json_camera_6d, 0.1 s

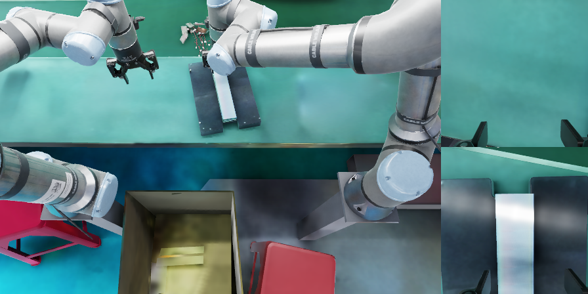R 11 -278 1022, 3 39 92, 98 -17 4, 77. L -259 -219 918, 2 42 91, 97 -21 8, 77. Camera 909, -2 -42 -91
{"right": {"position": [0.011, -0.278, 1.022], "rotation": [-0.172, -0.904, 0.393, 0.985, -0.171, 0.037], "gripper": 0.077}, "left": {"position": [-0.259, -0.219, 0.918], "rotation": [-0.228, -0.883, 0.410, 0.973, -0.215, 0.079], "gripper": 0.077}}

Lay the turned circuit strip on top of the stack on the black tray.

{"right": {"position": [0.066, -0.308, 0.956], "rotation": [-0.180, -0.897, 0.404, 0.983, -0.174, 0.053], "gripper": 0.077}, "left": {"position": [-0.259, -0.219, 0.918], "rotation": [-0.229, -0.883, 0.411, 0.973, -0.215, 0.079], "gripper": 0.077}}
